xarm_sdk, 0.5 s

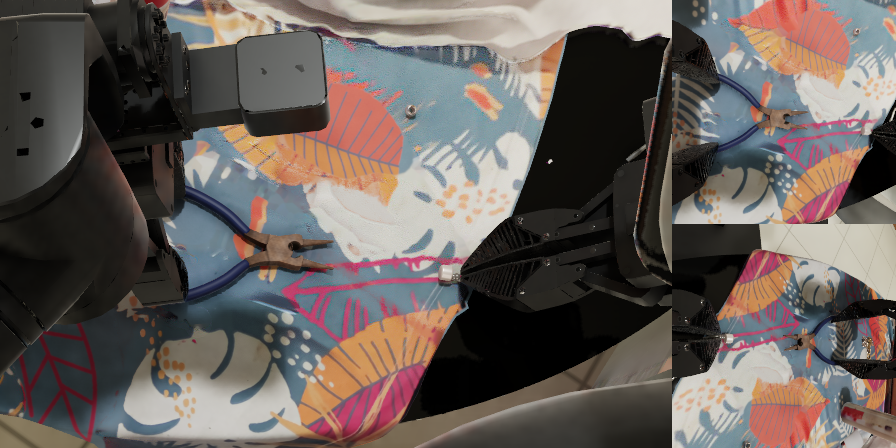R 330 -109 14, 9 67 -74, 99 -13 0, 2. L 360 95 11, 0 -34 -94, -100 2 -1, 60. Camera 1 200 852, 39 -23 -89, -9 -97 21
right.set_servo_cartesian([330.1, -109.3, 14.5, -180.0, -42.5, 82.6])
right.set_gripper_position(16)
left.set_servo_cartesian([360.1, 94.8, 11.2, -179.6, -20.1, -91.5])
left.set_gripper_position(555)

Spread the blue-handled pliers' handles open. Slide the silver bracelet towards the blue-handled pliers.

right.set_servo_cartesian([330.3, -99.7, 14.0, -179.2, -42.4, 83.2])
right.set_gripper_position(0)
left.set_servo_cartesian([360.1, 94.8, 11.2, -179.6, -20.2, -91.5])
left.set_gripper_position(563)
